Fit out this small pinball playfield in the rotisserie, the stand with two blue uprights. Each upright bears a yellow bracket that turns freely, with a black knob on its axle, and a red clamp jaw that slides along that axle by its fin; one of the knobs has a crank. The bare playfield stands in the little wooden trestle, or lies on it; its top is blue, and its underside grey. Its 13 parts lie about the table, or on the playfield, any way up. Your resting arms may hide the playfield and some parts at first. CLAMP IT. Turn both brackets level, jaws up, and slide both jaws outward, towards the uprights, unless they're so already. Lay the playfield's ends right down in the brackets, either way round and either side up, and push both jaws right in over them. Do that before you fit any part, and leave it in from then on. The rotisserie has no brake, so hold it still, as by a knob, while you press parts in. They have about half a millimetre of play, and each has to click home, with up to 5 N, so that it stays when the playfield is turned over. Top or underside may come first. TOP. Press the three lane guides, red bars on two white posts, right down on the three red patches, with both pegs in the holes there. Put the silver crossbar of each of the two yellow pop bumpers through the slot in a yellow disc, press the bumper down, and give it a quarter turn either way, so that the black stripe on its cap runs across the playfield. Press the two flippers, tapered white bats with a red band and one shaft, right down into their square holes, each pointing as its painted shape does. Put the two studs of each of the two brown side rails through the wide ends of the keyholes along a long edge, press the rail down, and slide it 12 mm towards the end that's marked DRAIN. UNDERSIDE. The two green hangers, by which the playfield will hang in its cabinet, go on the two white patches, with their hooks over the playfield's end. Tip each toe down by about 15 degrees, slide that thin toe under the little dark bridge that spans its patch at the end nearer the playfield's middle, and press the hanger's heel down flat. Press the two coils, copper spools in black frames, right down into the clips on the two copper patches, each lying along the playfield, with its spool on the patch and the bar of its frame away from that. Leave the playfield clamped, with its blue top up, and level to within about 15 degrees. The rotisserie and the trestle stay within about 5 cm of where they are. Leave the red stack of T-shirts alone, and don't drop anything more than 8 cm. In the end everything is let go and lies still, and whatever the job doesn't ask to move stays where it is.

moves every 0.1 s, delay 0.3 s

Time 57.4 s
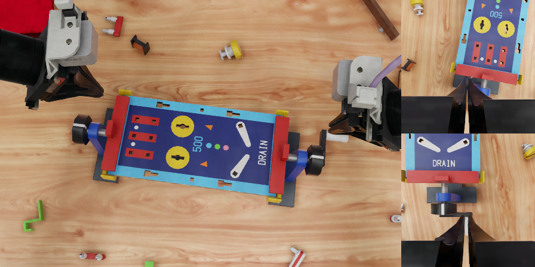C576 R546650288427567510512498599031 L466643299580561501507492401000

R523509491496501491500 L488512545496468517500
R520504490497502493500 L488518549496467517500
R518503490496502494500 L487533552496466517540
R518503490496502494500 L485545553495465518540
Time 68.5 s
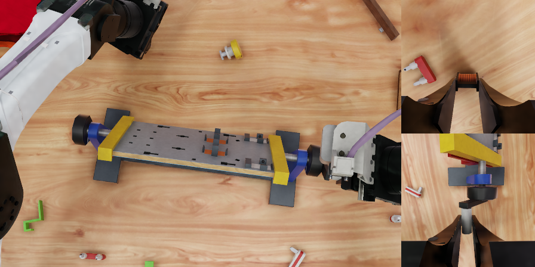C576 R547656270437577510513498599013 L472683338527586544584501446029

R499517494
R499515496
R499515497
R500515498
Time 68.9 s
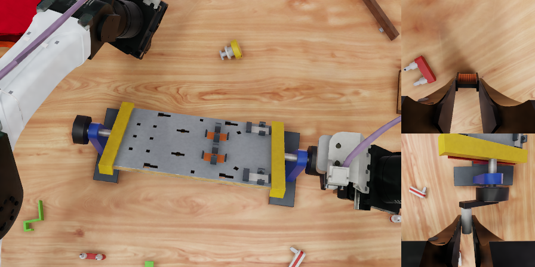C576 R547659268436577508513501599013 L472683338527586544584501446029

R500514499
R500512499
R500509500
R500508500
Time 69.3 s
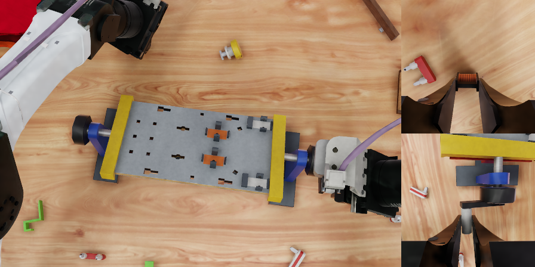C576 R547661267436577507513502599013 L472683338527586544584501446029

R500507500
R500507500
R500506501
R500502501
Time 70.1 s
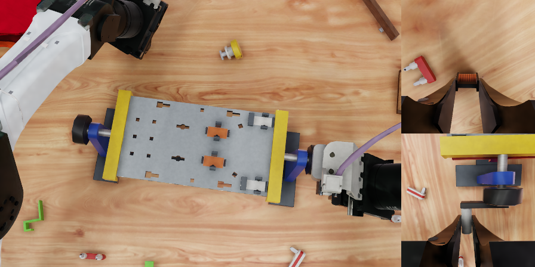C576 R547664267436577508513500599013 L472683338527586544584501446029

L500472500
R500500500500500500519 L503458495500499500490
R500500500500500500519 L507446492501498499490
R500500500499500500516 L507451492501497499490
R506495496 L513459481501494499490
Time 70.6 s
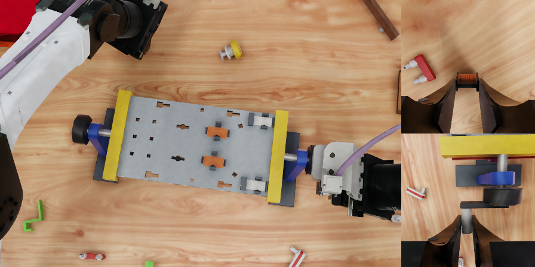C576 R547664267436577509513500599015 L472680338526587543584501446029

R511489494 L517470473499491499490
R515482493 L519478465497488500490
R512481495 L513488471497490500490
R510477495 L511489472497488500490
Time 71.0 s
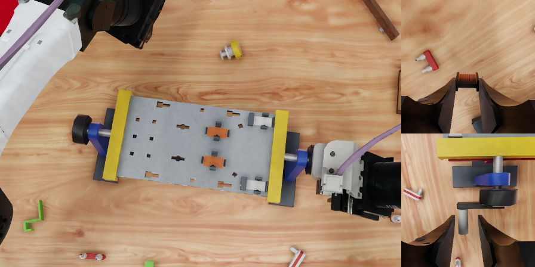C576 R547663267436577510514499599031 L476665335528584547584501446029

R509476494499497501500 L509490471497486501490
R511472494498498502500 L511487468497484501490
R508476495499498502500 L507489475498486501490
R497478501498497504500 L512487472498487500490
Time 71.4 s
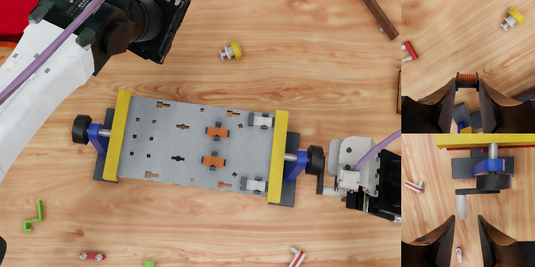C576 R552659268438577510515499599031 L484660326528584547587499450029

R486479507498497506500 L511487471498486500490
R479476515498497508500 L512487467498484501490
R480481512498498507500 L505492475498486502490
R479495512497498508532 L508490473498486502490
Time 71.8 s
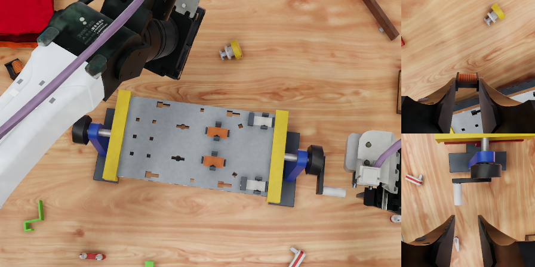C576 R554653270438577512515497599031 L490654317527583549590497457029

R478509514497499508532 L508490473498485502490
R476517520497499509524 L510488468498483502490
R480516516497500508500 L505489477499485502490
R486511508497500506500 L509482476500485501490
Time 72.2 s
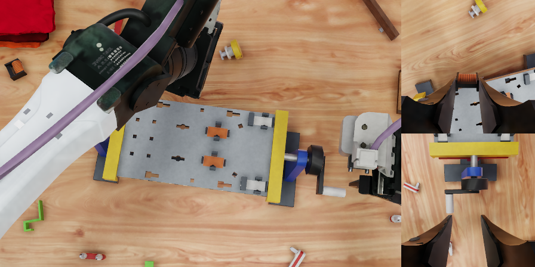C576 R549651275434574512513496599062 L497649307523583550594496465029

R490503502498500505500 L509478478501484500490
R492500499498500504500 L511476477502484500490
R492501496497499504500 L507481481502485500490
R493501495496499504500 L504494484501487501490
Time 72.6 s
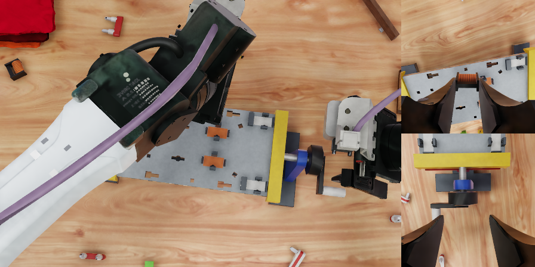C576 R547654279432573512514496599063 L501646299520584550596495471029

R494501494496499503500 L499504491501488502490
R496502495496499502500 L498510495501489502490
R498503496497500501500 L496512497502490503490
R500502496 L495514500501492504490
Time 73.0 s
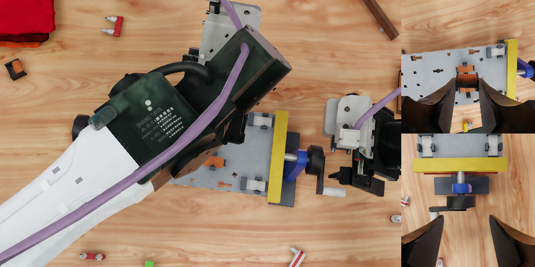C576 R545654279430571512513497599063 L507643292518584552597492479029

R500501497 L497512502501494504490
R501501498 L498510506502494503490
L497513507501495504490
L497516507501495505490
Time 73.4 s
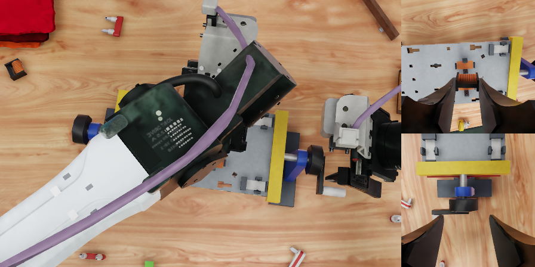C576 R544655279430570510513499599063 L506646290515585551598494482029

L497518506500495506490
L497518507500495506490
L497518507500495505490
L497518506500496506490
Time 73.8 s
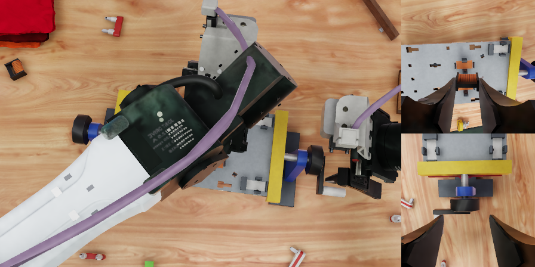C576 R544655278430570510514500599063 L506646290515585551598494483029

L497518506500496506490
L497518506500496506490
L497518507500496506490
L497516506500496505490
L498511504500497503490
L499503502
L499498501
L500497500
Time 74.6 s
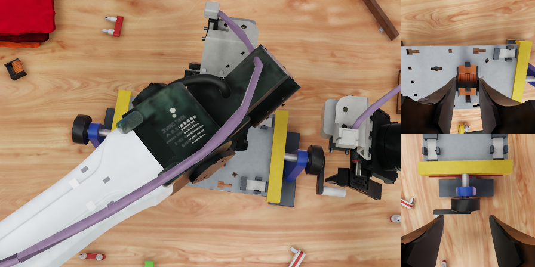C576 R544655278430570510514500599063 L506651291509586551599498486029

L500498500
L501498499
L501498499
L501498499
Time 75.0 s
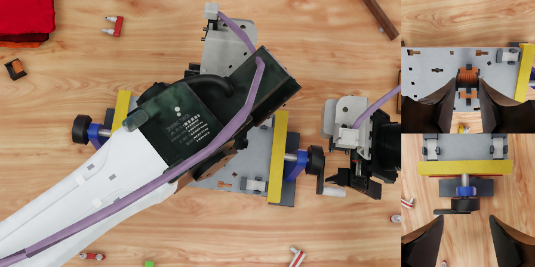C576 R544655278430570510514500599063 L505651292508585551599499487029

L501498499
L500498499
L500498499
hold
L500498499
L501497499
R495505501 L501499499
R490509502 L502501499500501500490
R487512503 L503502498
R489509505 L503503498
R492507508 L502502499
R494507509 L501502500
R493508509
R493509508
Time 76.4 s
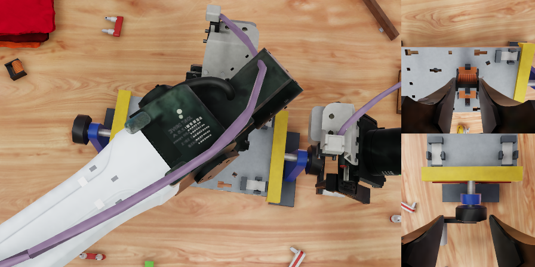C576 R541658277429570508512501599063 L506652291508585551599499486029

R493509508
R494509508
R496507507
R498505507
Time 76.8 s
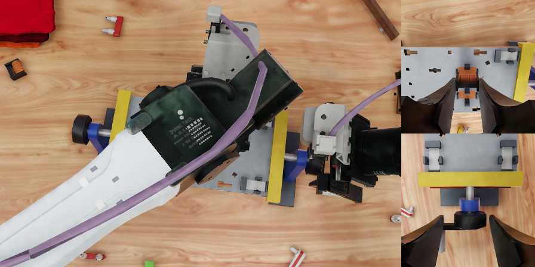C576 R539660277429570509512500599063 L506651291509585552599499486029

R499504506
R499504506
R499504505
R499504504
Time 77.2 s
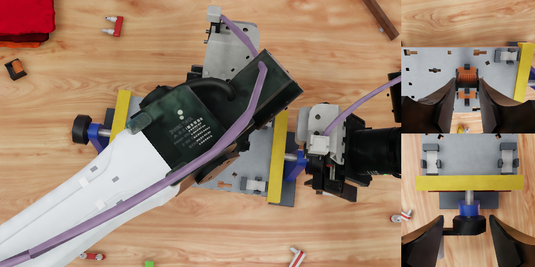C576 R538660278429570509513500599063 L506651291509585552599499486030

R500502503
hold
hold
hold
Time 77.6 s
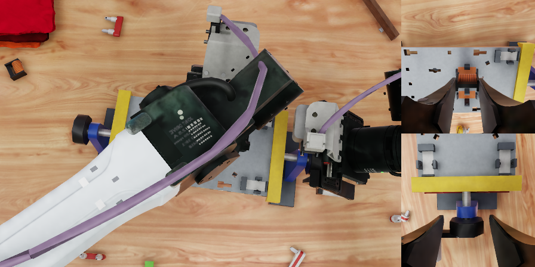C576 R538661279430571510514499599063 L506651291509585552599499486030

hold
R500500500500499500460
R500500500500499500460
R500500500500499500460
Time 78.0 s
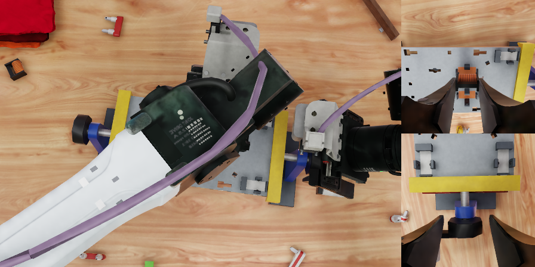C576 R538661279430571510514499599058 L506651291509585552599499486030

R500499501501499500460
R500499501501499500460
R500500501501499500460
L500503500499500501490
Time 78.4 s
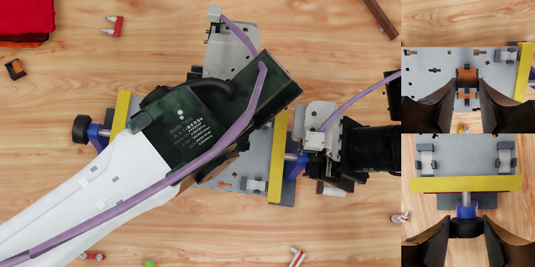C576 R538661279430571510514500599044 L506651291509585552599499486030

L500505500
L500507500499500502490
L500509500498500503490
L501511500498500503490
L501511500498500503490
L500509500498500502490
L500507500
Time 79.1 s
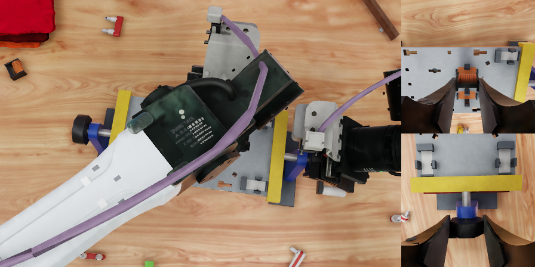C576 R538661279430571510514500599044 L506654291507586551599500486030

L500507500498500502490
L500510500498500503490
L500510500498500503490
L500507500
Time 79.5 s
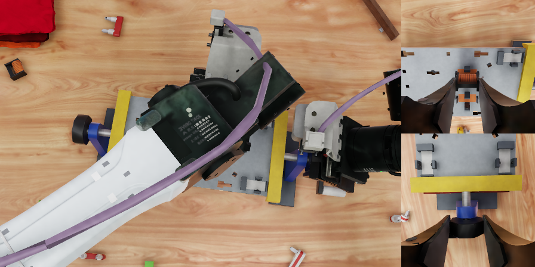C576 R538661279430571510514500599044 L506655291507586550599501486030

L500506500
L499506500
L499506500
L499506500
L500506500
L499506500
L499504500
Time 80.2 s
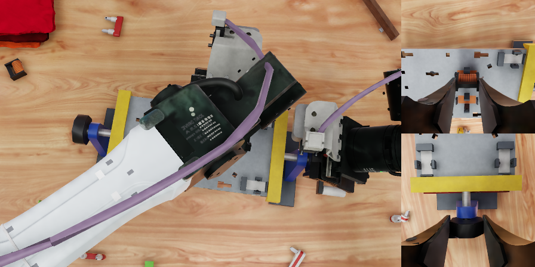C576 R538661279430571510513500599044 L506656291506587549599502486030

hold
hold
hold
hold
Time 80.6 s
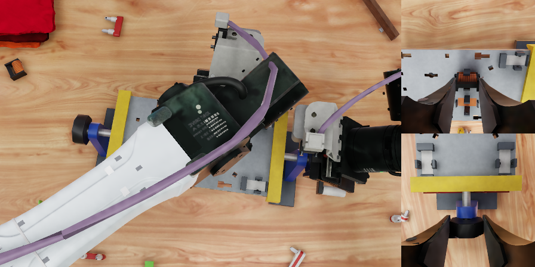C576 R538661279430571510513500599044 L506658291504587548599503486029

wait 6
L499501498
L498504497499500500490
L497506496498500500490
L495509495497500500490
L495511494496500501490
L495514493495501501490
L495513492495501502490
L496513492495501502490
L496513492495501502490
L496513492495501502490
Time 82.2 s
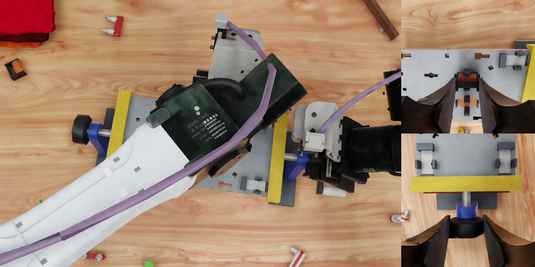C576 R538661279430571510513500599044 L506658291505587549599502486030

L496513492495501502490
L496513492495501502490
L496513492495501502490
L495513492495501502490
L495513492495501502490
L495513492495501502490
L495513493495501502490
L495513492495501502490
L495513492495501503490
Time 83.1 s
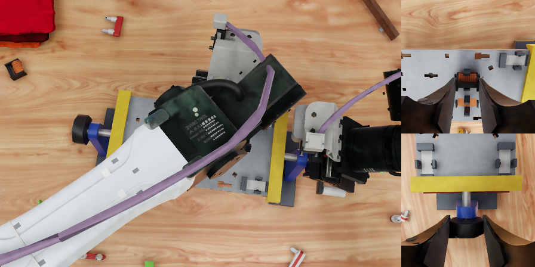C576 R538661279430571510513500599044 L506658291505587549599502486030

L497509494496501502490
L499505496498501501490
L500502497499500501490
L502498499500500500490
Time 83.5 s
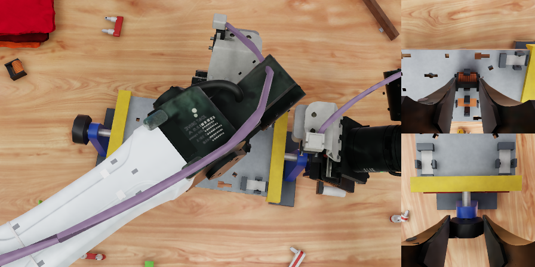C576 R538661279430571510513500599044 L506658291505587549599502486030

L502499498500501500517
L501499499500500500517
L501499499500500500517
hold
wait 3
